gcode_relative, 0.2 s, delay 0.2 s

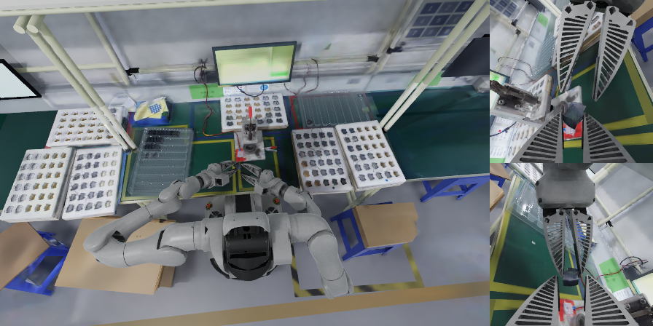R 379 -17 164, 65 69 -33, 61 -21 76, 40. L 409 28 150, 54 -65 -54, -71 0 -71, 30. Camera -167 9 1290, 46 -3 -89, -8 -100 -1

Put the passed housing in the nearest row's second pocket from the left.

T1 G91 G1 X0.8 Y1.6 Z-1.4 A0.0 B0.2 C-0.1 S41.9
T2 G91 G1 X0.0 Y0.0 Z0.0 A0.0 B0.0 C0.0 S19.1
